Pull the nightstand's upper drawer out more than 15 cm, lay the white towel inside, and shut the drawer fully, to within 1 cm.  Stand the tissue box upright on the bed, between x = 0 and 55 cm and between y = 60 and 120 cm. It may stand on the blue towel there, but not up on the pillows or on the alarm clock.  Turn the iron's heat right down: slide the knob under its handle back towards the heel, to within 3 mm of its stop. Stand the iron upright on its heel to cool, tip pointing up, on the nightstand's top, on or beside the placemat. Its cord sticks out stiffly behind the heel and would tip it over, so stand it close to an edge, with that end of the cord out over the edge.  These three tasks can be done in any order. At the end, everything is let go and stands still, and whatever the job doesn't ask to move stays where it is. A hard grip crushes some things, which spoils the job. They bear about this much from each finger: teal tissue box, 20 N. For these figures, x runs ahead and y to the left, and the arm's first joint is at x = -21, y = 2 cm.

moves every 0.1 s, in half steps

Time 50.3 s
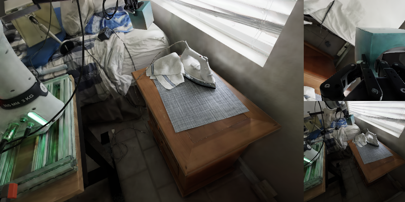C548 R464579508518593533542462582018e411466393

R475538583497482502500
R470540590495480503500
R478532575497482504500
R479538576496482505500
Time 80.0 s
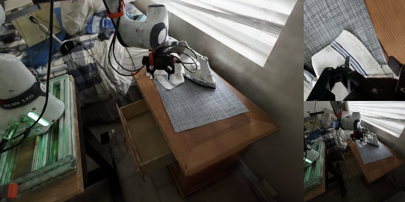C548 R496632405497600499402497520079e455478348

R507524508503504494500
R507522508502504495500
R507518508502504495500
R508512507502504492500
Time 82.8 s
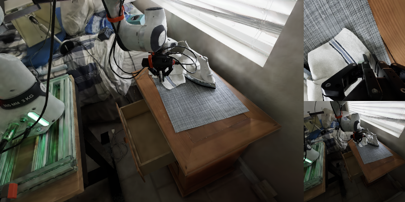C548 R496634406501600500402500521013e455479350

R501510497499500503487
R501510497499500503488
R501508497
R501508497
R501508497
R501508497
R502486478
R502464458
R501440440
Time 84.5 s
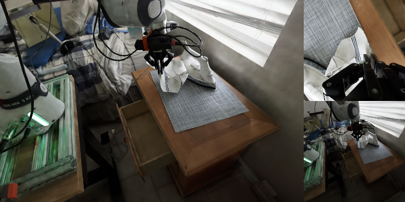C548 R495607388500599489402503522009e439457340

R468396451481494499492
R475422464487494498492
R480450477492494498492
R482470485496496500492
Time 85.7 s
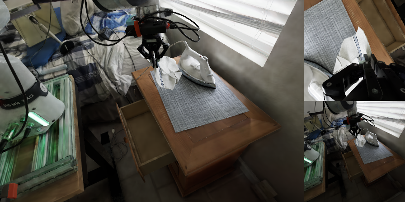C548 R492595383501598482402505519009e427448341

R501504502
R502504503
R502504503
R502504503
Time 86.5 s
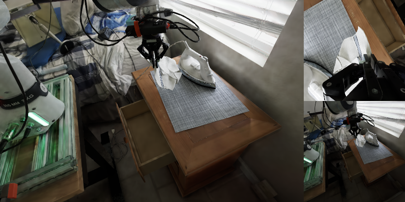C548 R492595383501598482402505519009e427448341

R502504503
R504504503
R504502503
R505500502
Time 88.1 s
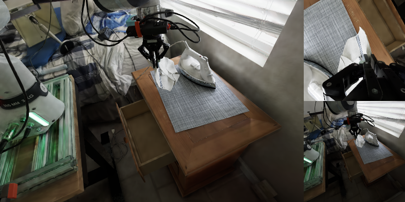C548 R492596383501598482402504519009e428449341

hold
hold
hold
hold
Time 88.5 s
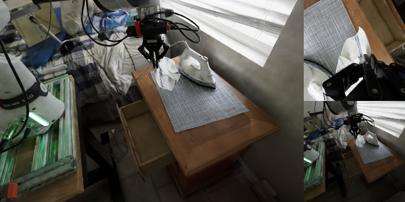C548 R492596383501598482402504520009e428449341

hold
hold
hold
hold
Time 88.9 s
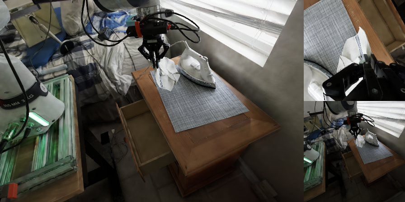C548 R492596383501598482402504520009e428449341

hold
hold
hold
hold
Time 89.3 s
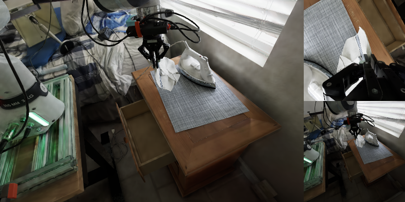C548 R492596383501598482402504520009e428449341

hold
hold
hold
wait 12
R476498481496500500492
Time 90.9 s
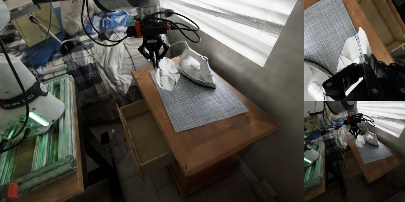C548 R492596383501598482402505519009e428449341

R452498463491500500492
R429496443485500502492
R437490448487502501492
R433484441486504499492
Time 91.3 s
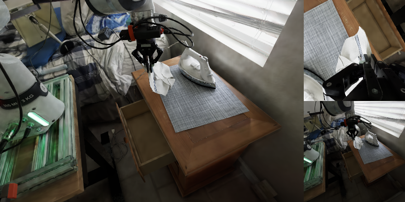C548 R484597378499598478402503518009e425447341

R431480438483504498492
R421480429481504499492
R434480440483504498492
R432480440483504498492
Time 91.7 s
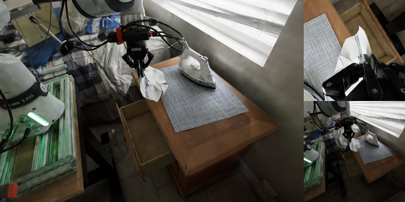C548 R476597371498596472402503518009e419444342

R429480439483504498492
R420482435481504499492
R433482446484504500492
R430482445483504498492
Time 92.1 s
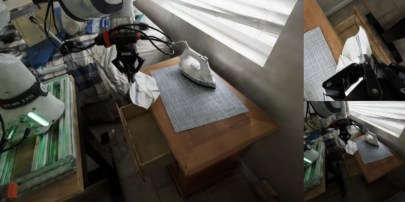C548 R466596362496594465402503518009e411441343

R427482443481506499492
R417482439481506499492
R431484451484506500492
R434498452486504499492
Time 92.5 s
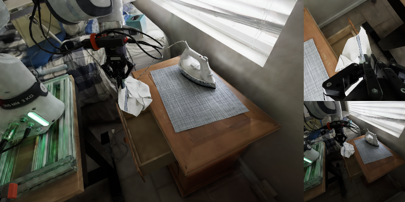C548 R456596355495591458402503518009e406439344

R433512450485504497492
R442518457486504499492
R455542468488504500492
R469564478493504499492
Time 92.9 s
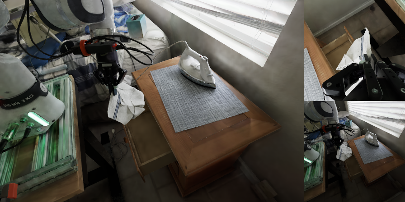C548 R449599349496588452402505518009e406440344

R477580488496504500492
R481598495499508503492
R489610504502508503492
R494616510503508505492
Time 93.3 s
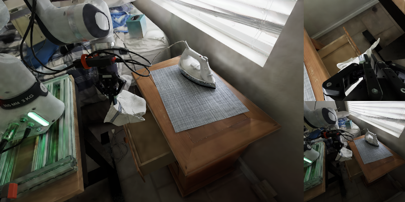C548 R447610346498587451402507517009e422445341

R496596514503508505492
R500596516503506501492e616582506
R506598515503506496492e605586515
R509604516501504493492
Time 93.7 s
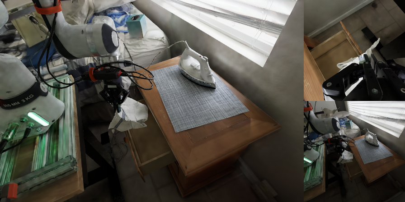C548 R448622346497587452402507518009e438456340

R504588516502504495492
R509592520505504493492
R516596521508504486492
R522600522511504482492
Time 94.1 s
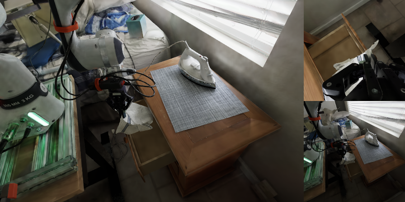C548 R451634347503588453402513518009e448466343

R526604526515504478492
R529606532518504474492
R528596533519506476492
R527596531519506476492
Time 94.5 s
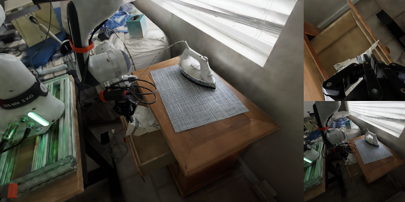C548 R456647350515590459405525518009e455478345

R528598530518504474492
R523584524513504479492
R519590521512504480492
R516596521512504480492
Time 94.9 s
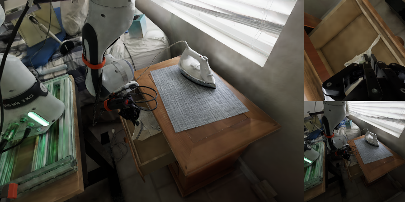C548 R461658352526590465408534520009e461489345

R513580518511504482492
R510584517512504484492
R509582516510504485492
R509578516510504485492
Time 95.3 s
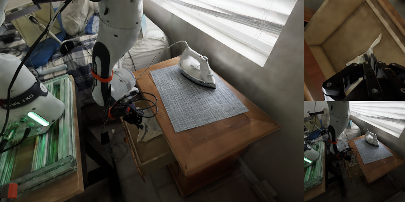C548 R464667353533589469411540521009e464499346

R503560514508504489492
R501556518507504492492
R501554518508504493492
R501554518508502493492
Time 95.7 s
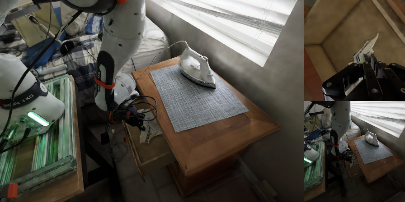C548 R466673354538588471413545522009e465505346

R498554517508502493492
R495552512506504494492
R494550510506504494492
R492548507504504495492
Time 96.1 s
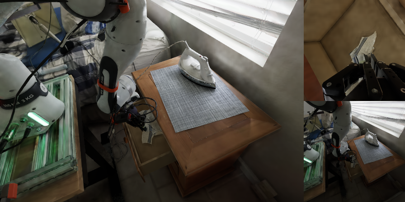C548 R468677355541587474415547522009e465509346

R493546504504504495492
R491544500503506496492
R489536501503506498492
R487524505503506498492
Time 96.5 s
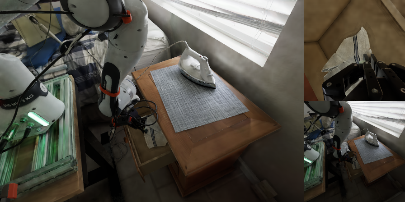C548 R468681355543587474415548523009e466514346

R490514506
R490508506
R490504506
R490504506
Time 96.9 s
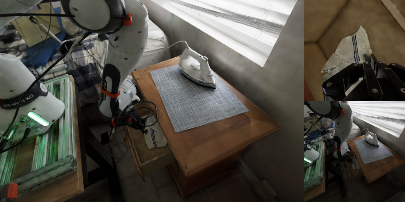C548 R468682355543587474416549524009e466515346

R490504506
R492502507
R494502506
R497500506
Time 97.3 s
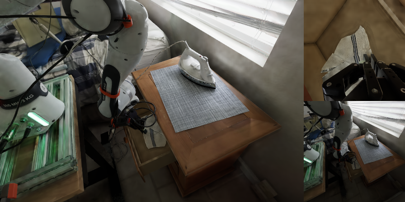C548 R467683355543587474416549525009e466516347

R499498503
hold
hold
hold
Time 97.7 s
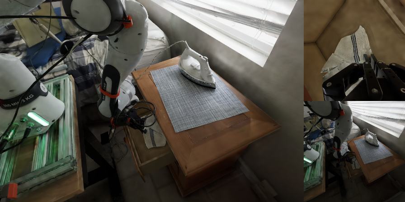C548 R467683356543587474416549525009e466516347

R500498500498500501526
R500498500498500501526
R500498500498500501525
R502498499498500501516
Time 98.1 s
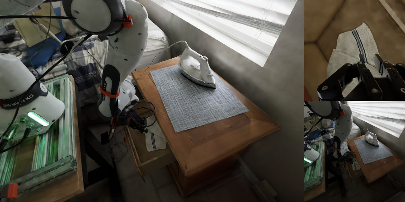C548 R467683356543587474417549525032e466516347

R499498498499500503507
R496498497
R496498497
R496498497
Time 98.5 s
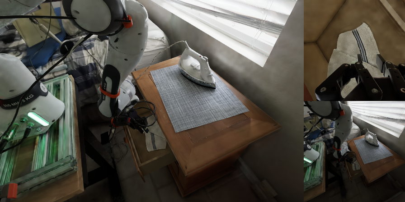C548 R467683356543587474417549525036e466516347

R496498497
R496498497
R496498497
hold
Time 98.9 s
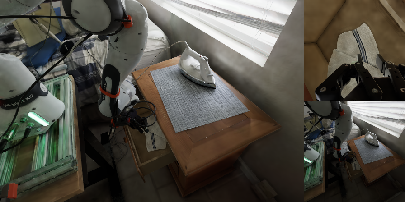C548 R467683356543587474417549525036e466515346

R490460503505514497500
R485422506510528494500
R475388509512542493500
R472364507511550491500
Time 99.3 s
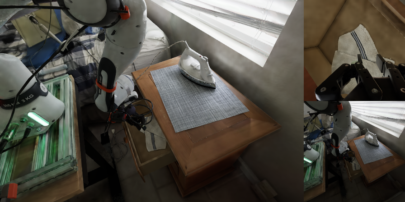C548 R464675358538588472420547537036e465509345

R471356502507556492500
R469354499502556492500
R481392495502540492500
R493430492501524490500
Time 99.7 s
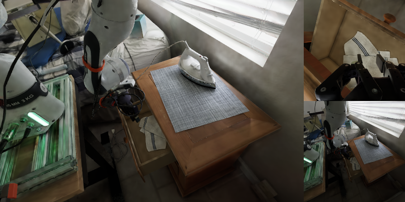C548 R459658359531588465430546555036e463493342

R503464489501514490500
R504486491501510493500
R506494494501508493500
R508496498501506493500
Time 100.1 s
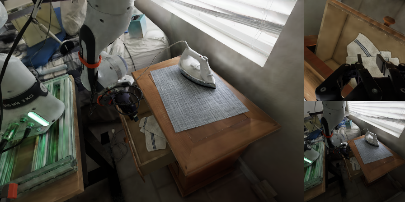C548 R458655358530588464433547557036e461490341

R509496500501504493500
R507496501500502496500
R505498502
R504500500
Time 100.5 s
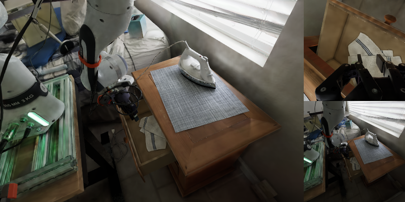C548 R459654358532588463435548559036e461490341

hold
hold
hold
hold
R470500496499506503484
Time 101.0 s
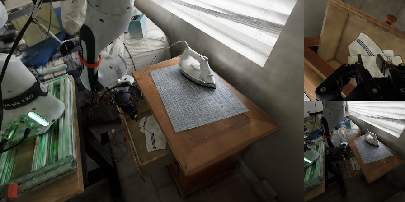C548 R459654358532587463435548559034e461490341

R440500488497514506484
R414498482497522511487
R430500486496518509500
R428504486496520509485
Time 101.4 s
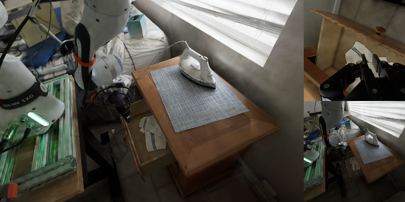C548 R450654356526588461437547563019e461490341

R420508485496522509485
R413512484496524509488
R422540488497522504493
R436566492498520497500
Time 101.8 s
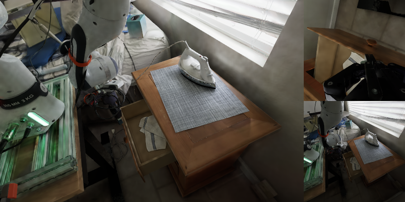C548 R439655353519588457443546568002e462493341

R455568498499514494500
R485586511503508485500
R511598519507504475500
R518584515506500478500
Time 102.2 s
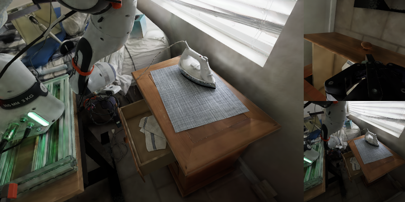C548 R437663354524587457451549572000e465503343

R534568520510498474500
R554548527514496467500
R581534535518496458500
R601526542519494453500
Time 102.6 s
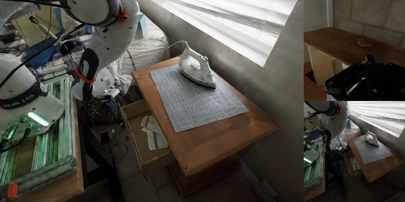C548 R442668357538585463459551575000e465509346

R611522546520492450500
R613520547520492450500
R611520546522492449500
R607518543522492449500e489544561
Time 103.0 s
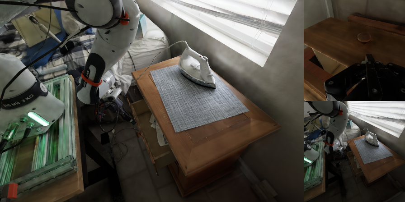C548 R457668363558576473470552580000e465512350

R604518542520492450500e488550564
R601518542520492450500
R576518533513492463500
R569518530511492466500
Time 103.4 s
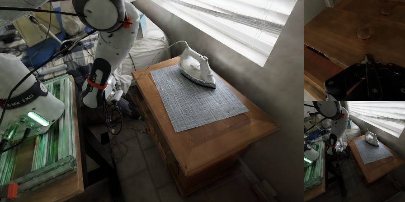C548 R469668368574564481480550584000e464517356

R563520527511492471500
R560518526509492472500e484542548
R547518519507494480500e484534546
R542518518505494484500
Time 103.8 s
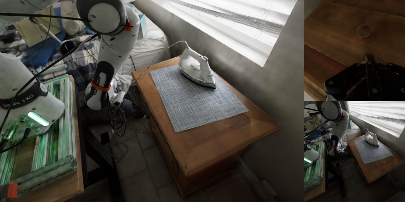C548 R475668370581556484484547587000e463520359

R537518516504494486500
R536518514502494487500
R533516514502494487500
R526516510501494490500
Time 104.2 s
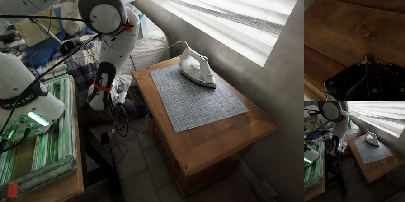C548 R479669372584552486486546588000e462522361

R525516511501494493500
R526516510500494496500
R526516510498494497500
R524516510498494497500e490510526
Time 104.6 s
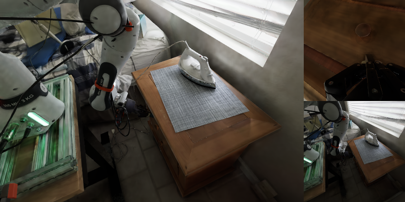C548 R481668373585551486487545588000e462522361

R520518507498494497500e490510526
R515518506497494499500
R512518505
R509518504
